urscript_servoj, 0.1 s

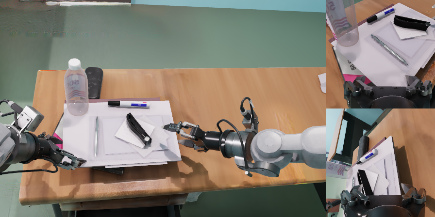R joints -151 -17 89 121 148 15 10, 514 -153 86, 72 46 -52, -21 -57 -79, 88. L joints -42 -45 97 -84 -79 18 32, 575 112 60, 22 -60 -77, -91 -42 6, 88. Camera 60 206 872, 53 -37 -76, -44 -89 12
servoj([-2.6395, -0.2980, 1.5542, 2.1042, 2.5887, 0.2619, 0.1686]) # right
rq_move(0) # right
servoj([-0.7322, -0.7793, 1.6982, -1.4649, -1.3859, 0.3067, 0.5663]) # left
rq_move(0) # left

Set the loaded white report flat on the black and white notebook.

servoj([-2.6456, -0.4170, 1.5864, 2.1078, 2.6240, 0.3303, 0.1799]) # right
servoj([-0.7270, -0.7730, 1.7042, -1.4124, -1.3629, 0.2601, 0.6715]) # left
